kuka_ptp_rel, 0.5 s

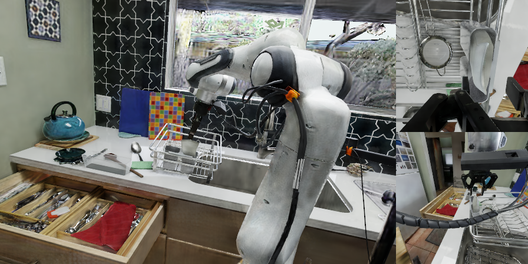R joints 5 -9 -37 -115 9 118 -72, 494 -272 205, 24 10 -96, -58 81 -6, 50. Camera -118 477 500, 59 -76 -28, -77 -63 10

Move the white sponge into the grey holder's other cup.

PTP_REL {A1 -0.09, A2 0.93, A3 -0.14, A4 -2.75, A5 0.94, A6 3.45, A7 -1.29}
GRIP(51.9)
